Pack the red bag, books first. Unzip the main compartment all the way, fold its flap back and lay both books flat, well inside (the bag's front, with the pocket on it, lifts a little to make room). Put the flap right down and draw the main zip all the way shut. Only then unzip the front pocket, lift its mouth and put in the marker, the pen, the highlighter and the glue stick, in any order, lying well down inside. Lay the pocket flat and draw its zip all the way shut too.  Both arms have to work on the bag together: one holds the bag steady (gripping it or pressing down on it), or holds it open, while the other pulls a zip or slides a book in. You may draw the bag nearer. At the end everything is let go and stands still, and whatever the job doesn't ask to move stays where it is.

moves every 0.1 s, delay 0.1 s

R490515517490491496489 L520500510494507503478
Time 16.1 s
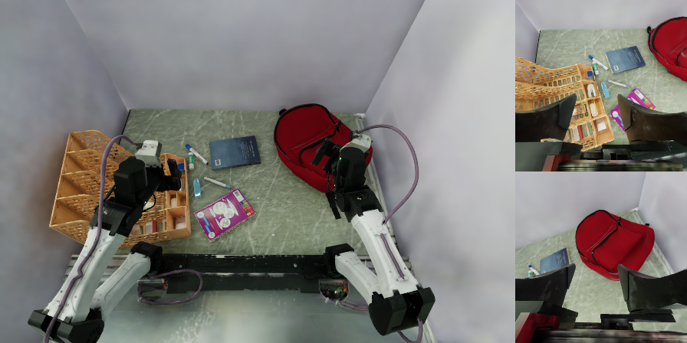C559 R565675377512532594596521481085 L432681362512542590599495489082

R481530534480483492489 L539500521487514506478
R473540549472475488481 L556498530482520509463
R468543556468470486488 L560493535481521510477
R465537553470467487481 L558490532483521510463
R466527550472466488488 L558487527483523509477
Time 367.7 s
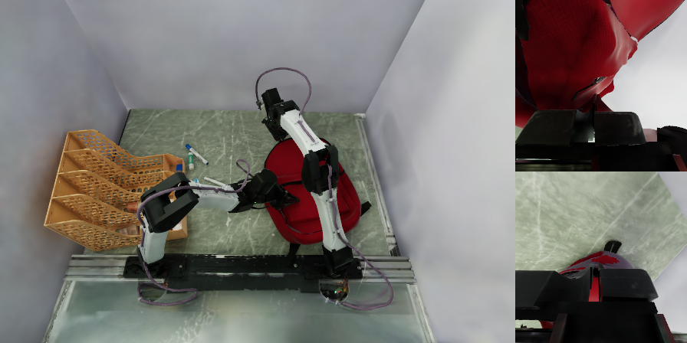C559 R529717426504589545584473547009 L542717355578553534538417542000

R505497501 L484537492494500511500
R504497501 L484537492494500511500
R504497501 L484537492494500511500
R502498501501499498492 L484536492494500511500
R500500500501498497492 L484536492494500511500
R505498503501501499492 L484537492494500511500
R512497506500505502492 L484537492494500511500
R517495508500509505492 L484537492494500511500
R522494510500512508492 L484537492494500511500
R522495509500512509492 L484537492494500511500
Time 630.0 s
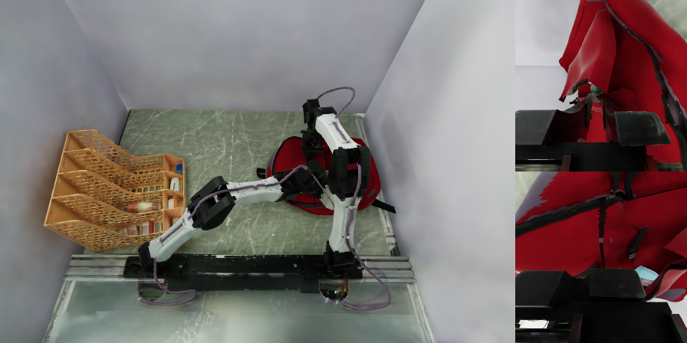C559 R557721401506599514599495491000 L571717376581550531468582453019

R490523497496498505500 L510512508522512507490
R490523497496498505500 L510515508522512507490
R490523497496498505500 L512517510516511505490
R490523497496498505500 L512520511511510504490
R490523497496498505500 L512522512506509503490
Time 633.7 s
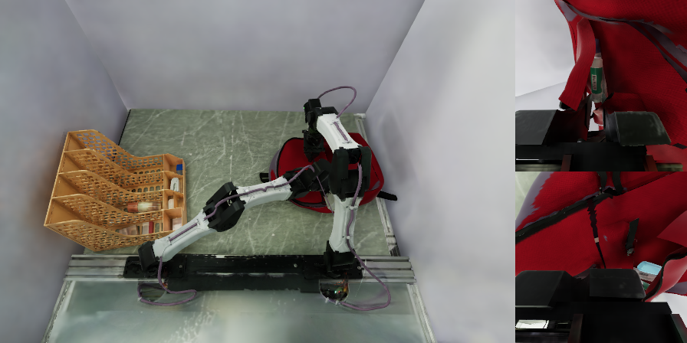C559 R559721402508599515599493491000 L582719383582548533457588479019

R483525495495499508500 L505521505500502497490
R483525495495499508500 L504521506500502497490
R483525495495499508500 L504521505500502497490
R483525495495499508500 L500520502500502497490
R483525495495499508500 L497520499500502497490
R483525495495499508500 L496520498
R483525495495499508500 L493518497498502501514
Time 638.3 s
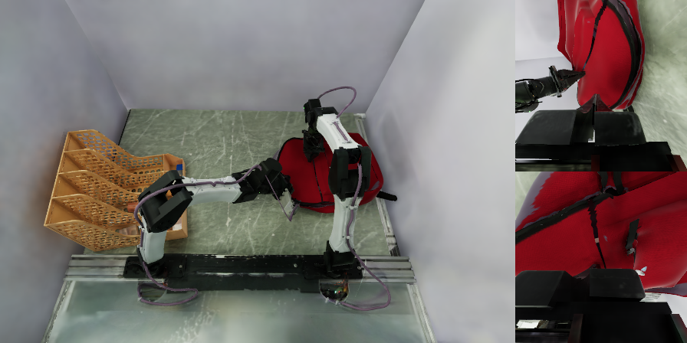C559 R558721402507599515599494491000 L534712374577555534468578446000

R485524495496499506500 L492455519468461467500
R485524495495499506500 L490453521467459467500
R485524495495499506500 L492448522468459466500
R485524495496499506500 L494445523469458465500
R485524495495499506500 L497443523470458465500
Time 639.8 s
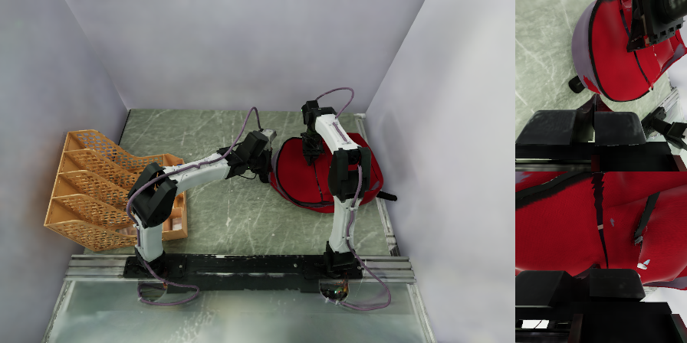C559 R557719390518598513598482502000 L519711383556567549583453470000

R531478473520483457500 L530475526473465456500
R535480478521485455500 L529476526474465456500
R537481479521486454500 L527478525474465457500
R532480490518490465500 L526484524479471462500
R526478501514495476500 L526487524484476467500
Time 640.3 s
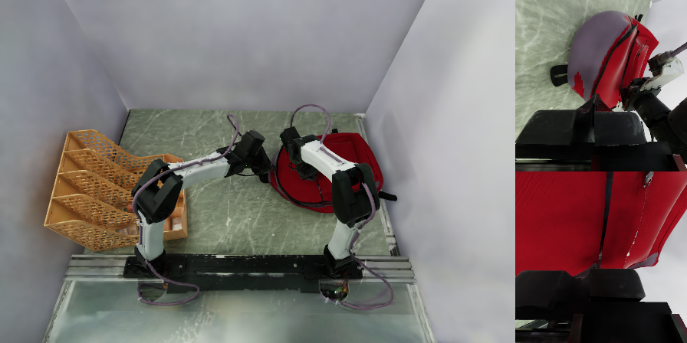C559 R562719377550580533580442517000 L523714386557567548563427527000

R520476511512499486500 L524493523493484474500
R518479509510501490500 L522497522500490480500
R517481505507501491500 L520502520505495485500
R516482503506501492500 L516510518506497489500
R514485501504501493500 L513518517506497492500
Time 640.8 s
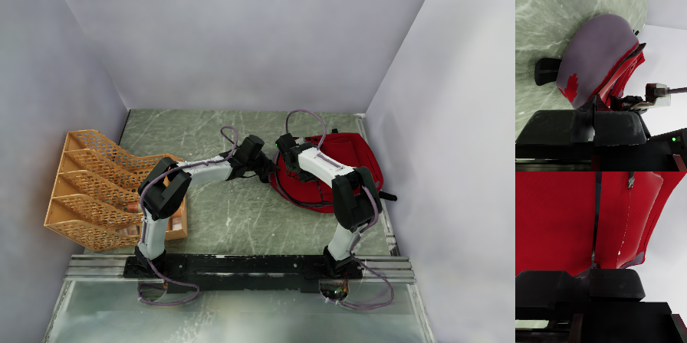C559 R564717379555574539576437514000 L527717388562561548548421538000

R511489500503501495500 L510527515506497495500
R508495499501500496500 L509527513505497497500
R505500499 L506526509503498500500
R503501499 L502526505501498503500
L500527503500498504500
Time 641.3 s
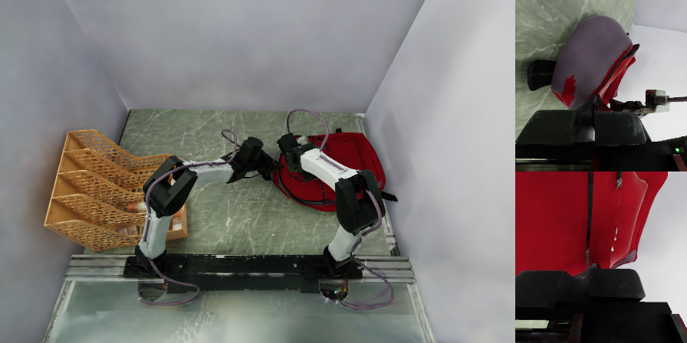C559 R567714379559570541572432512000 L529717391567554552541416535000

L500527503500498504500
L500527503500498504500
L500527503499498504500
L500527503499498504500
L500527503499498504500
L500527503499498504500
L500527503499498504500
L500526503499498504500
L500527503499498505500
L500527503499498504500
R503509502498503502500 L500528502499498504500
R508518503497505504500 L500530502499498504500
R511524504497507505500 L500532501499498504500
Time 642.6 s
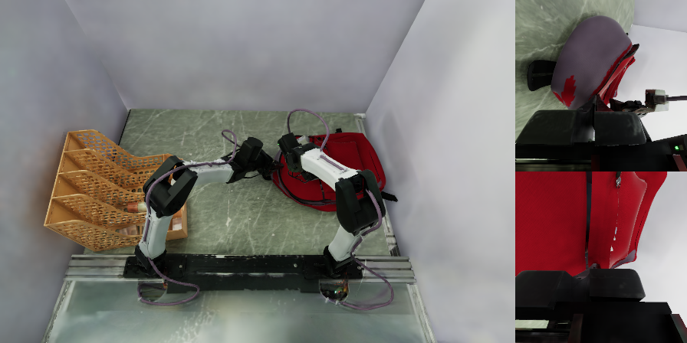C559 R569714380559571539574433510000 L529717391567553552540415534000

R511530505496506505500 L500533501499498505500
R508531503496504503500 L499535500499498505500
R506530501496501502500 L499536499499498505500
R505523501497500502500 L499536499498498506500
R505518502 L499536499498498506500
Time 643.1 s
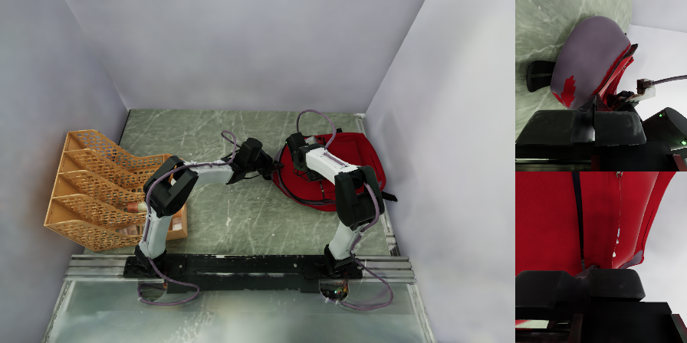C559 R573721381559573535576436506000 L530717392568551553539414533000

R506514503 L499536499497498507500
R507513503 L498536499497498507500
R507511502498499500500 L499536499497498507500
R507508502499500500500 L499536499497498507500
R506504501505507500500 L498536499497498507500
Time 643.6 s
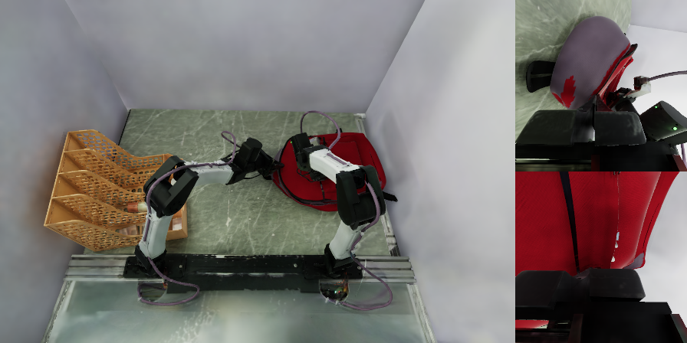C559 R576722382559573535576436506000 L530717392568551553539414533000

R506500500512515500500 L498536499497498507500
R506497499518521500500 L498536499497498507500
R507494499522525500500 L498536499497498507500
R507494499525526500500 L498536499497498507500
R506495499527526500500 L499536499497498507500
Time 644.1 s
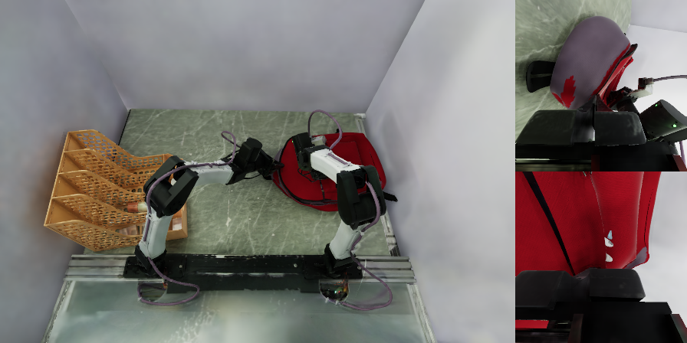C559 R578721383565567535576439476000 L530717392568551553539414533000

R505495498528526501500 L499536499497498507500
R505496497529525501500 L498536499497498507500
R505495498530525501500 L498536499497498507500
R504495498531525501500 L498536499497498507500
R503495499531524501500 L498536499497498507500
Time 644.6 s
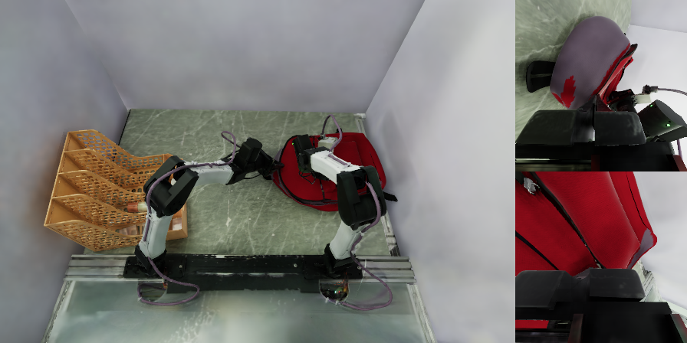C559 R580721383574558534564455438000 L530717392568551553539414533000

R502495498531524500500 L498536499497498507500
R502495497530524500500 L498536499497498507500
R503495496529524499500 L498536499497498507500
R503497495521517498500 L498536498497498507500
R502498496512511497500 L498536498497498507500
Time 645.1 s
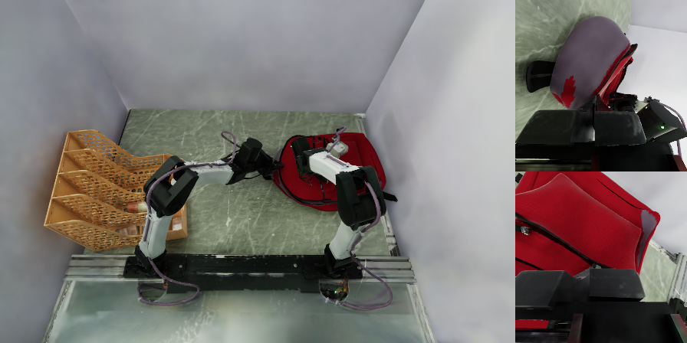C559 R580719383580550532547481414000 L530717392568551553539414533000

R501499498505505496500 L498536499497498507500
R501500497501502495500 L498536499497498507500
R500501498500501495500 L499536498497498507500
R500501498499500495500 L498536499497498507500
R500501498498500495500 L498536499497498507500
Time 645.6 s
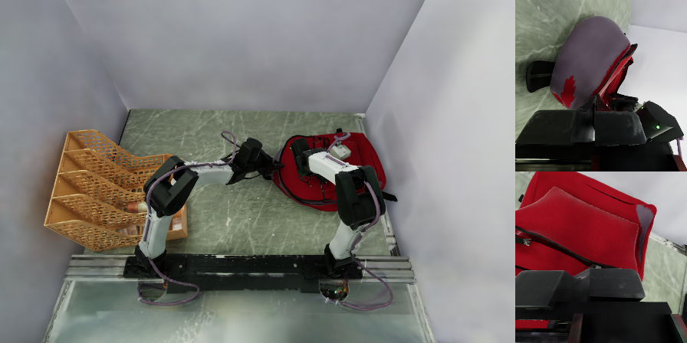C559 R581719383582547531542486410000 L530717392568551553539414533000

R500500498498500497500 L498536499497498507500
L498536499497498507500
R500498501 L498536499497498507500
R499497502 L498536499497498507500
R499498503 L498536498497498507500
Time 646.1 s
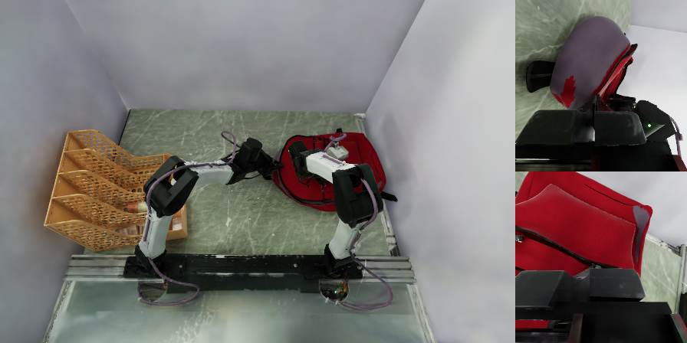C559 R581720382584546530542482411000 L530717392568551553539414533000

R499498503 L498536499497498507500
R499499503 L498536499497498507500
R499499502 L498536499497498507500
L498536498497498507500
L498536499497498507500
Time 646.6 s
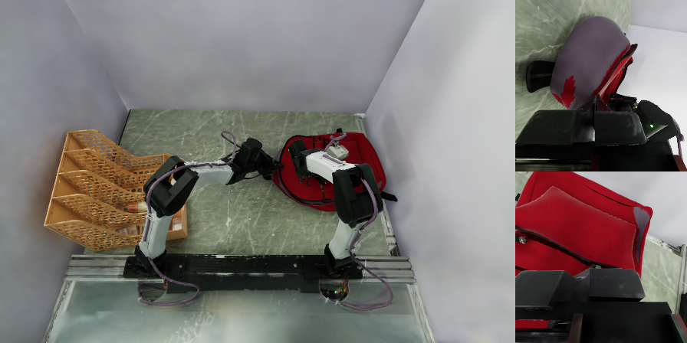C559 R581719383584545530542483411000 L530717392568551553539414533000

L498536499497498507500
L498536499497498507500
R502502502 L498536499497498507500
R505503503500500499500 L498536498497498507500
R506503504 L498536499497498507500
R508504505500501499500 L498536499497498507500
R510505505 L498536499497498507500
R511505505500501498500 L498536499497498507500
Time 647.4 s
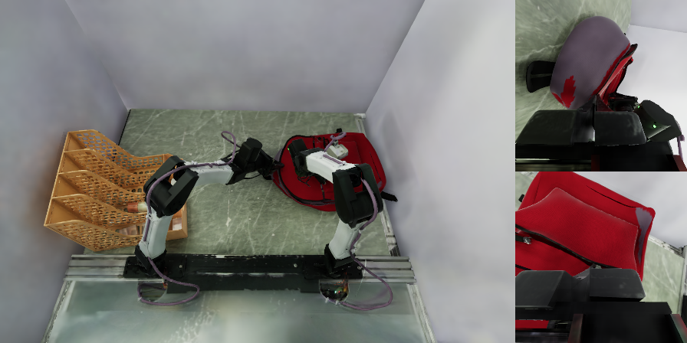C559 R581719384583545531542484411000 L530717392568551553539414533000

R512504506 L498536499497498507500
R511504507 L498536498497498507500
R511504506 L498536499497498507500
R511504506499500498500 L498536499497498507500
R511503507 L498536499497498507500
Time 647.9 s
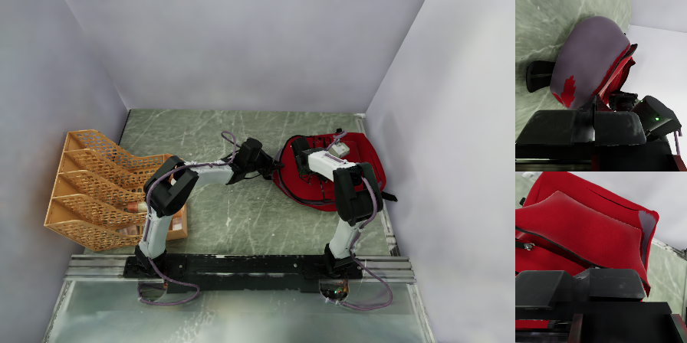C559 R583720387584545532543484411000 L530717392568551553539414533000

R511503507500499498500 L498536498497498507500
R511504507 L498536499497498507500
R511504507 L498536499497498507500
R511505505 L498536499497498507500
R511506505499500498500 L498536498497498507500
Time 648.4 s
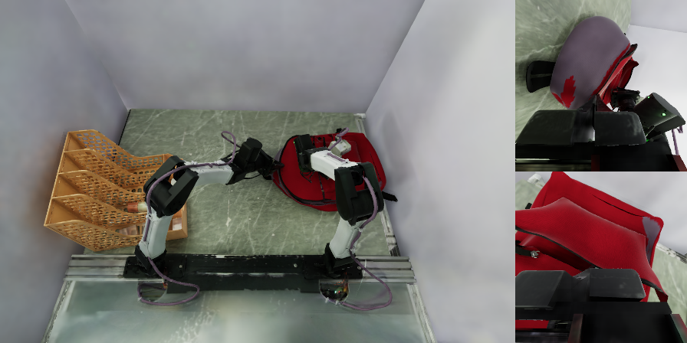C559 R584719390583544534544484412000 L530717392568551553538414533000

R511506506 L498536498497498507500
R512505506 L498536498497498507500
R512505506 L498536498497499507500
R512504507499501499500 L498536498497499508500
R511503508 L497536498497498508500
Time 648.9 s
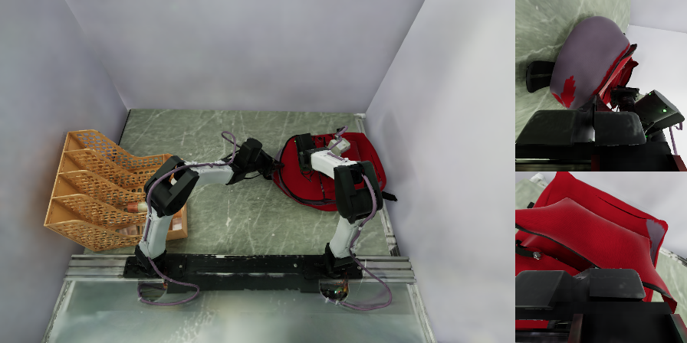C559 R585720392583543535546482413000 L530717392568550553538413533000

R510502510 L497536498497498508500
R510502512 L497536498497498508500
R509502513502502500500 L497536497497498508500
R508502513503502501500 L496536498497498508500
R507502514503502501500 L496536498497498508500
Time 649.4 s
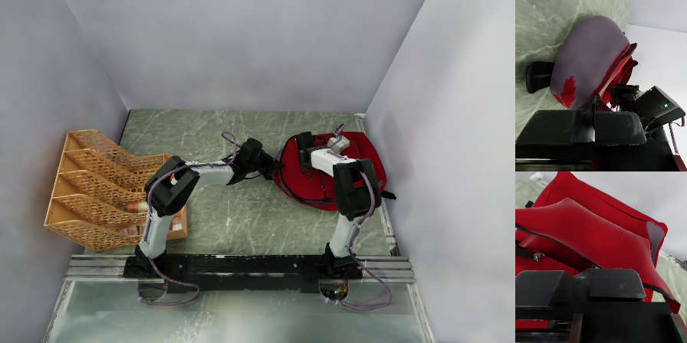C559 R586720394584542534546479413000 L530717392569549554537413532000

R507502515503502502500 L496536498497498508500
R507502514504502502500 L496536497497498509500
R506503511504502503500 L495536497497498509500
R506503507503502502500 L495536497497498509500
R506503506503502502500 L495536498497498509500
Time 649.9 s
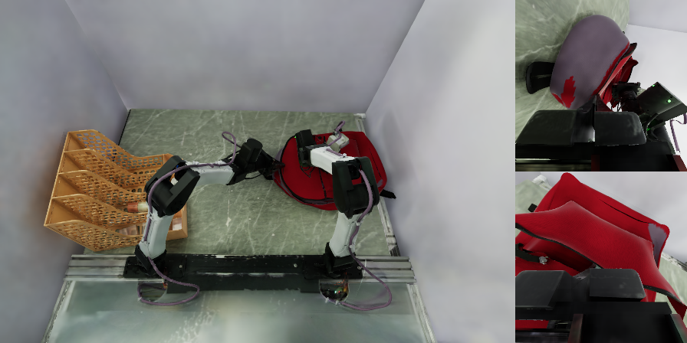C559 R586720396584542534545480413000 L531717392569549554537413532000

R506503506502502502500 L495536497497498509500
R506503505502502502500 L495535498497498509500
R506503505502502502500 L495535497497498509500
R506503503502501502500 L495536498497498509500
R505503503502501502500 L495536498497498509500
R505503503502501502500 L495536498497498509500
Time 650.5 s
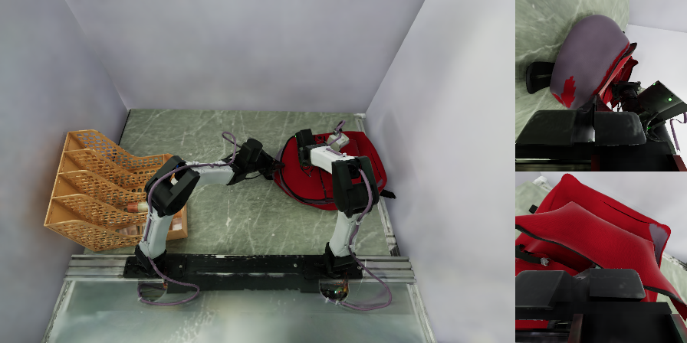C559 R586720397584541534545481413000 L531717392569549554537413532000

R505503502 L495536498497498509500
R505503501 L495536498496498509500
R505503501 L495536498496498509500
R505503500 L495536498497498509500
R505503500 L495535498497498509500
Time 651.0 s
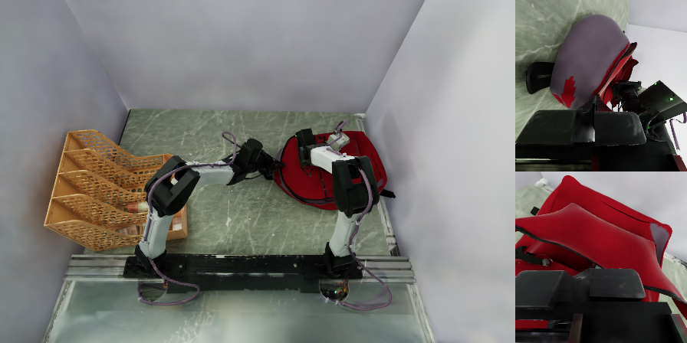C559 R586720398584541535545482413000 L531717392569549554537413532000

R497502497 L495536498497498509500
R489501494 L495536498497498509500
R483500490498501504500 L495535498497498509500
R477499485496500506500 L495536498497498509500
R473498482494498509500 L495535498497498509500
R470499480493496511500 L495535498497498509500
R471492482488491515500 L495536498497498509500
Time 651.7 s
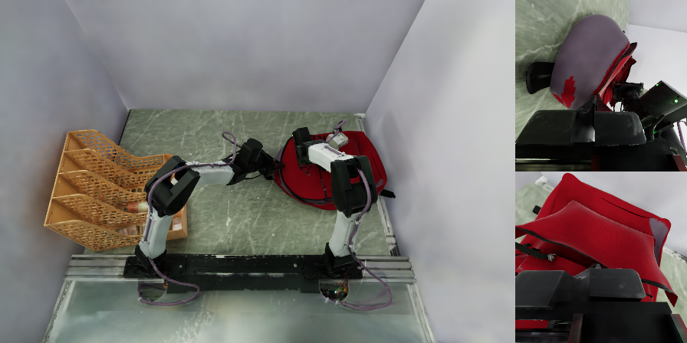C559 R581719396582547533545483412000 L531717392569549554537413532000

R472482486485486517500 L495536498497498509500
R474474494482478521514 L495535498497498509500
R477468501480471521507 L495536498497498509500
R482469510478464520513 L495536498497498509500
R487473516478458519500 L495535498497498509500
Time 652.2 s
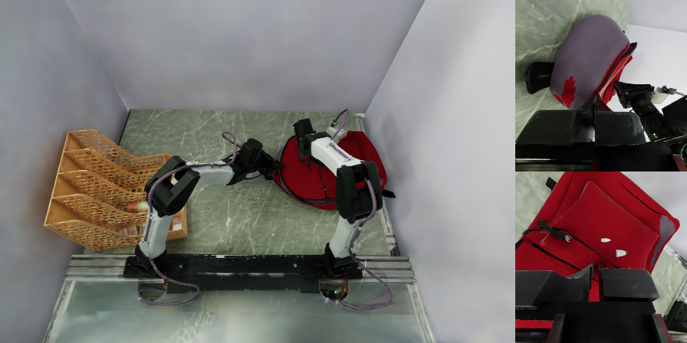C559 R575710399560569540568482429010 L531717392569549554537413532000

R487477520478454519516 L495535498497498509500
R484479521478450519511 L495536498497498509500
R485486526481449518510 L495536498497498509500
R486498529482449517500 L495535498497498509500
R489511528482449516500 L495535498497498509500
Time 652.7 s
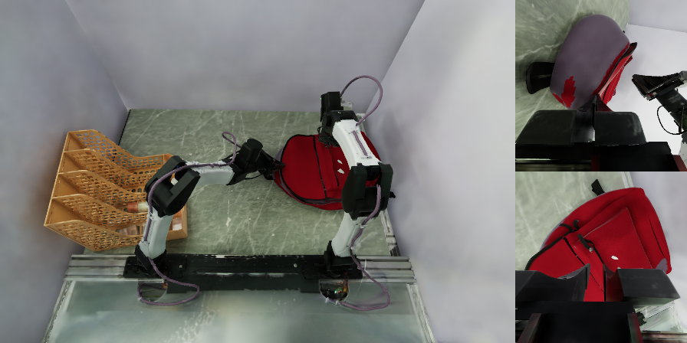C559 R577701413524585548595489471026 L531717392569549554537413532000

R490513529484450516500 L495536498497498509500
R487509517489461513500 L495536498497498509500
R482505503493473510500 L495536498497498509500
R479502489495483507500 L495535498497498509500
R479497490497488506500 L495536498497498509500
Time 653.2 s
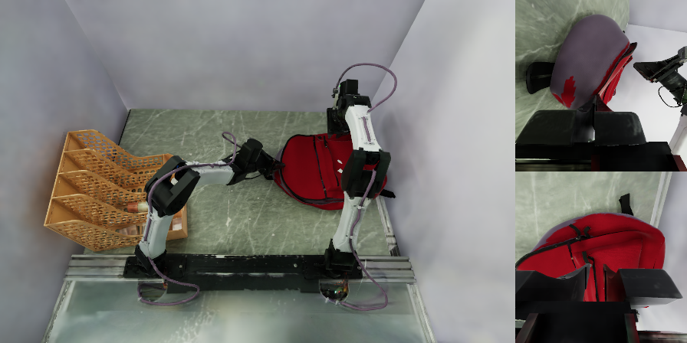C559 R580705420503591542600496502026 L531717392569549554537413532000

R482495494499491505500 L495535498497498509500
R483495495500493505500 L495536498497498509500
R485495497500495504500 L495535498497498509500
R488494498501497503500 L495535498497498509500
R492494498 L495535498497498509500
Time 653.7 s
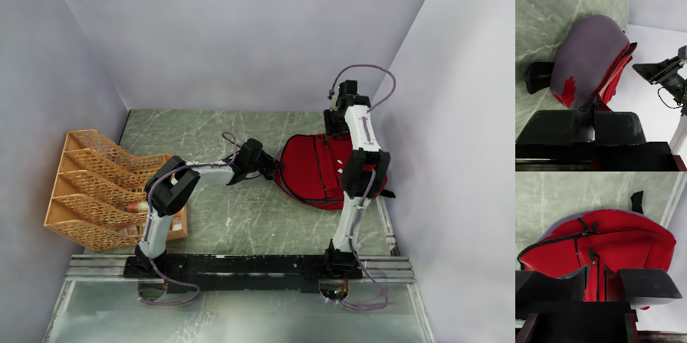C559 R576705418496592540600500509026 L531717392569549554537413532000

R497494499 L495535498497498509500
R501494499 L495536498497498509500
R502495499 L495536498497498509500
R502495499 L495535498497498509500
R502497499 L495535498497498509500
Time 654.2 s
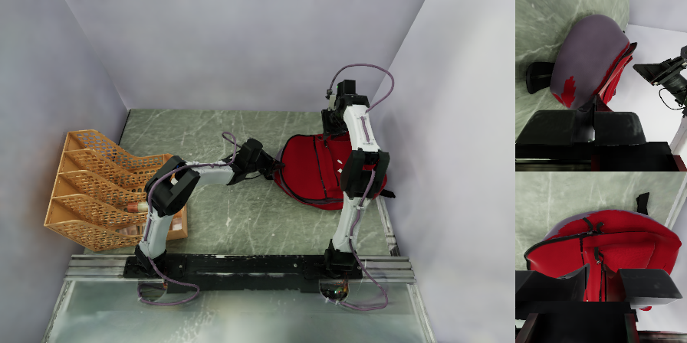C559 R575703418495591542600501510026 L531717392569549554537413532000

R502501500 L495536498497498509500
R502504500 L495536498497498509500
R502505500 L495536498497498509500
R502505500 L495535498497498509500
R502505500 L495535498497498509500
R502505500 L495535498497498509500
R501505500 L495535498497498509500
R501504500 L495535498497498509500
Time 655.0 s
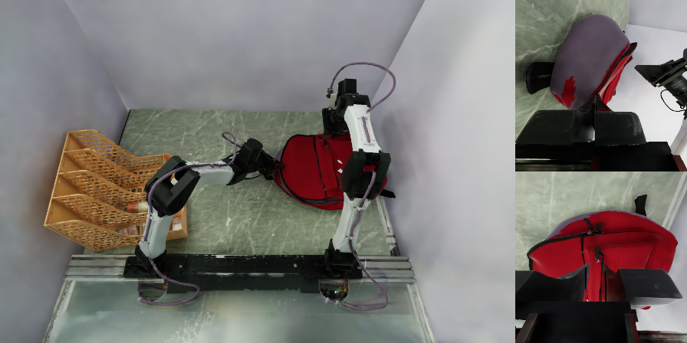C559 R575703418495591542600501510026 L531717392569549554537413532000

R501503501 L495536498497498509500
R501502501 L495536498497498509500
R501502501 L495535498497498509500
R500510503 L495535498497498509500
R499516504 L495536498497498509500
R498520504 L495535498497498509500
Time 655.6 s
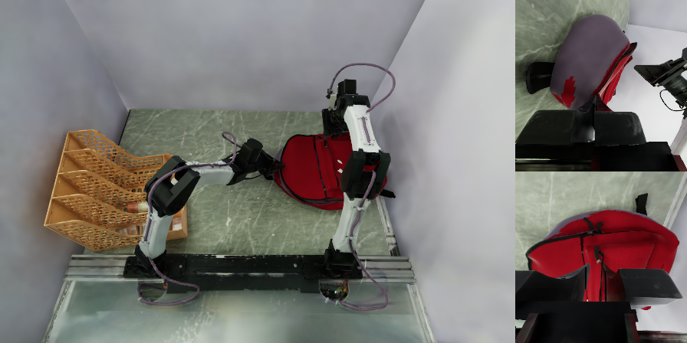C559 R575705418495591541600501510026 L531717392569549554537413532000

R498514505 L495536498497498509500
R498511507 L495535498497498509500
R498509509 L495535498497498509500
R498512508 L495536498497498509500
R497514507 L495536498497498509500
